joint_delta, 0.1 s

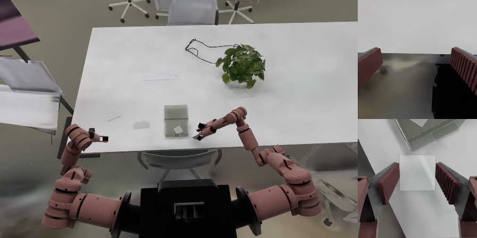R joints -57 83 82 -90 38 95 -30, 449 -113 54, 18 43 -89, 89 -46 -4, 48. L joints -111 -74 100 -140 -29 137 -48, 385 453 140, 27 2 -96, 2 -100 -2, 81. Camera -112 32 1236, 49 -3 -87, -5 -100 1

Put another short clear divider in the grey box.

R565569492556408506609496
